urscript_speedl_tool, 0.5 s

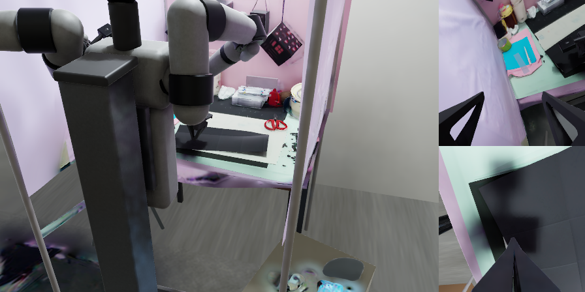R -91 683 1196, -19 98 0, 50 10 86, 0. L -367 405 1169, 21 63 75, 74 40 -54, 89. Camera 720, 0 52 86, 100 0 0

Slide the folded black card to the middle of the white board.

speedl(in_tool([0.034, 0.027, 0.004, -0.08, 0.17, -0.19]), a=5) # right
rq_move(255) # right
speedl(in_tool([0.000, 0.000, 0.000, 0.00, 0.00, 0.00]), a=5) # left
rq_move(3) # left
